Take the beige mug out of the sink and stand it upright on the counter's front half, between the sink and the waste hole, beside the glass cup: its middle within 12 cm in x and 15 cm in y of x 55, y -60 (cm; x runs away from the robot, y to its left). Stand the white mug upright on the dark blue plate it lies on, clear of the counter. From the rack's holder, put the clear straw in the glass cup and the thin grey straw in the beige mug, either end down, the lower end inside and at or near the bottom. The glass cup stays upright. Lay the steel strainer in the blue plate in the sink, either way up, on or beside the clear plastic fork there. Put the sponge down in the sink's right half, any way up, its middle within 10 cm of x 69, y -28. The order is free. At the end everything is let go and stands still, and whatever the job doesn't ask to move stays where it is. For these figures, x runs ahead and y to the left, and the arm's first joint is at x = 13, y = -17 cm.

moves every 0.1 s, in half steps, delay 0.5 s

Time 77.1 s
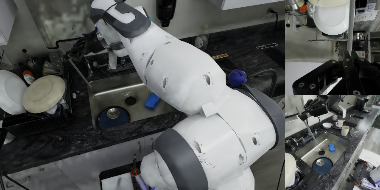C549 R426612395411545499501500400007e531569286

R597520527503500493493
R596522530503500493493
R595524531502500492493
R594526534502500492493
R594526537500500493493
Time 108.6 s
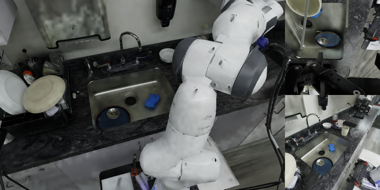C549 R577650421441580489523504403088e544575338

hold
hold
hold
hold
hold
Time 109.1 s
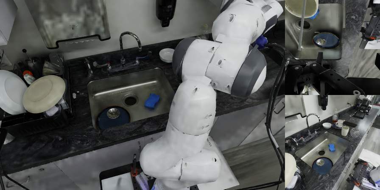C549 R577650421442581487523501403088e544575339

hold
hold
hold
hold
hold
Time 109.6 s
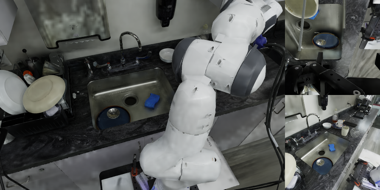C549 R577650421442581487523501403088e544575339

hold
hold
hold
hold
hold
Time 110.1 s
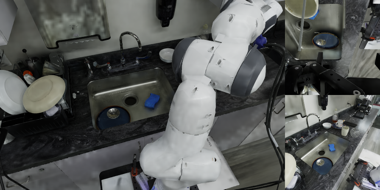C549 R577650421442581487523501403088e544575339

done
